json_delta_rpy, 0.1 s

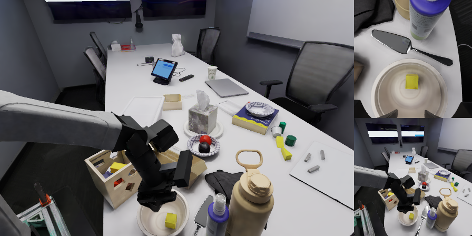R 298 -72 104, 19 -32 -93, -84 -55 2, 43. Camera 135 -328 561, 60 60 -52, 69 -72 -4

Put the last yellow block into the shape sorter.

{"arm": {"position": {"x": 4.6, "y": -7.9, "z": -12.4}}}
